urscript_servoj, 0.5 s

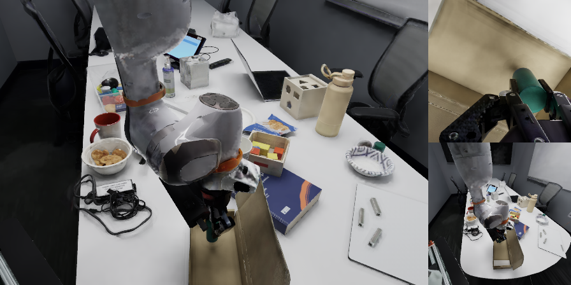R joints -3 28 -1 -143 6 172 6, 441 -48 64, -1 0 -100, 31 95 0, 29. Camera 111 -326 632, 61 53 -59, 68 -74 4
servoj([-0.0610, 0.4919, -0.0177, -2.5044, 0.1114, 3.0095, 0.1045])
rq_move(169)

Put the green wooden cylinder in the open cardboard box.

servoj([-0.0830, 0.5611, 0.0017, -2.4780, 0.1214, 3.0530, 0.1048])
rq_move(253)
